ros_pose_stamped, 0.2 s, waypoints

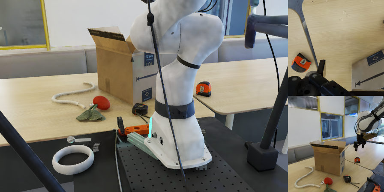R 351 -127 302, 13 -18 -97, 18 97 -16, 88. Camera -664 275 489, 90 -25 -35, -26 -96 0
pose: {position: {x: 0.3512, y: -0.1269, z: 0.3018}, orientation: {x: 0.084, y: 0.990, z: -0.086, w: 0.075}}
gripper: {position: 0.0882}

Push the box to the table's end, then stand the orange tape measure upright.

pose: {position: {x: 0.3933, y: -0.2006, z: 0.2618}, orientation: {x: 0.160, y: 0.978, z: -0.092, w: 0.093}}
